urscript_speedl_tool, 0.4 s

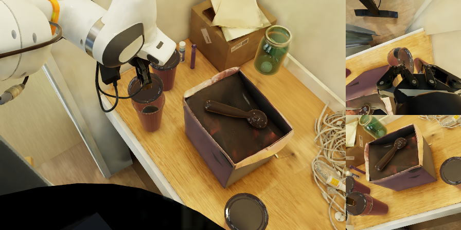R -87 758 551, -2 100 8, -27 -8 96, 48. Camera 958, 0 87 50, 100 0 0

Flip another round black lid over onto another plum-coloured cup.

speedl(in_tool([-0.001, 0.018, 0.006, 0.01, 0.00, 0.00]), a=5)
rq_move(114)
